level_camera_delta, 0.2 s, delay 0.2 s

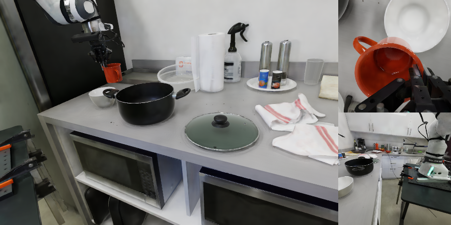R -345 208 1014, 4 100 0, -97 4 25, 7. Camera 385, -4 43 90, 99 10 0

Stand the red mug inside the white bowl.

R435510463499504499493
